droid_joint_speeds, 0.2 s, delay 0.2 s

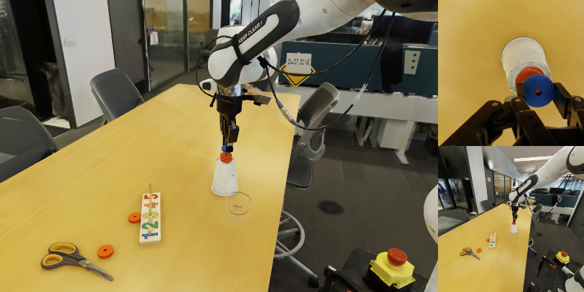R joints -30 22 16 -106 -8 128 -64, 613 -175 160, 0 -2 -100, -81 58 -1, 37. Camera 90 485 555, 58 -69 -43, -75 -66 3

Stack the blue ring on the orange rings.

[0.00, 0.00, 0.00, 0.00, 0.01, 0.00, -0.01, 1.00]
